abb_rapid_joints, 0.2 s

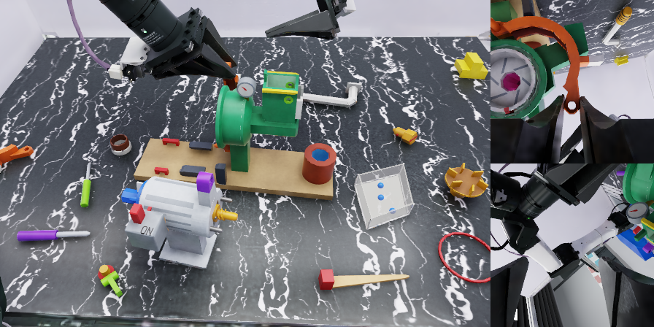R joints 19 112 104 -48 -60 77, 360 -4 278, -3 90 -43, -60 -36 -72, 83. L joints -19 112 94 -54 28 -107, 384 62 158, 12 -54 -83, 98 -6 19, 18. Camera -104 -8 483, 67 5 -74, 6 -100 -2
T_ROB_R: MoveAbsJ [19.3,112.3,104.0,-47.6,-60.2,76.6], vmax, fine, tool0;
T_ROB_R: g_MoveTo 83.4;
T_ROB_L: MoveAbsJ [-18.6,111.9,94.5,-54.3,27.9,-106.9], vmax, fine, tool0;
T_ROB_L: g_MoveTo 18.3;

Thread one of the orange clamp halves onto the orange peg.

T_ROB_R: g_MoveTo 83.1;
T_ROB_L: MoveAbsJ [-17.4,120.1,105.6,-64.5,29.9,-105.5], vmax, fine, tool0;
T_ROB_L: g_MoveTo 0.0;
